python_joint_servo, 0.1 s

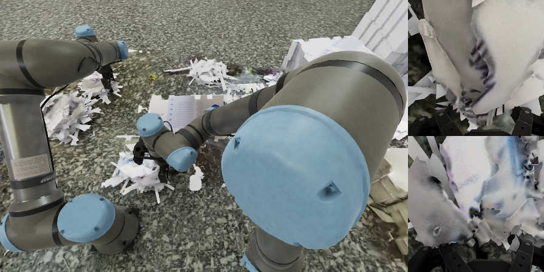R joints 136 -75 126 -139 -90 -44, 223 128 7, 0 0 -100, 100 -1 0, 88. L joints 95 -42 69 -116 -92 -93, 747 490 7, 0 0 -100, 99 14 0, 88. Camera -117 -14 744, 57 -1 -82, -2 -100 0
right.servo_j([2.373, -1.309, 2.192, -2.429, -1.576, -0.761])
right.gripper.move(0.088)
left.servo_j([1.664, -0.729, 1.200, -2.023, -1.598, -1.622])
left.gripper.move(0.088)

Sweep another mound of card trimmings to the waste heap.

right.servo_j([2.402, -1.280, 2.153, -2.417, -1.574, -0.708])
left.servo_j([1.685, -0.724, 1.190, -2.017, -1.594, -1.601])
